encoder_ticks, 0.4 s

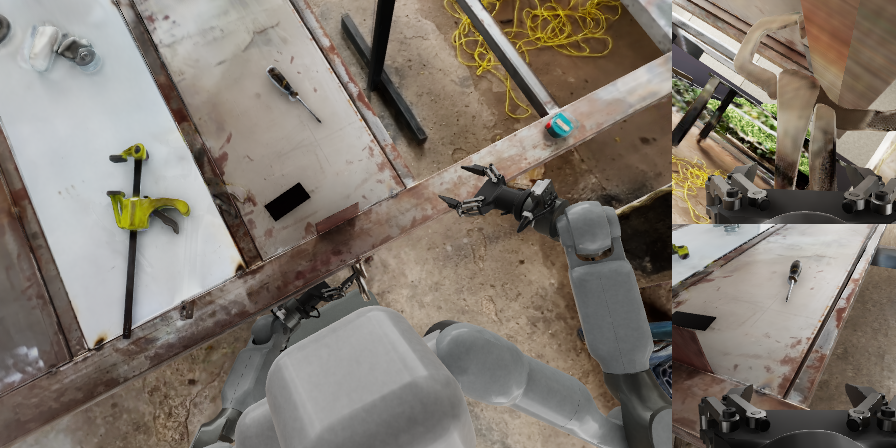R joints 41 -54 -66 124 55 -32 -51, 300 -448 139, 75 32 -58, 39 -92 1, 89. L joints 56 -73 22 -66 -46 -16 47, 297 -186 -160, 24 -96 13, -82 -13 55, 89. Camera 87 -35 1103, 25 -14 -96, -48 -88 0
2519,1437,1299,3455,2676,1687,1469,89,2686,1212,2295,1294,1526,1866,2580,89

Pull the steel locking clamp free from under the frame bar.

2519,1437,1299,3455,2676,1687,1469,89,2679,1202,2299,1301,1529,1869,2574,89
